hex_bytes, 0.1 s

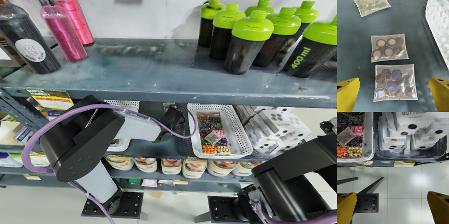R 428 363 150, 2 89 46, 100 -1 -1, 93. L 19 547 390, 18 74 65, 98 -4 -22, 93. Camera 584, 0 74 67, 100 0 0

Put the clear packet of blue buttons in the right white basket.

800800800800800800000800800800800800800005
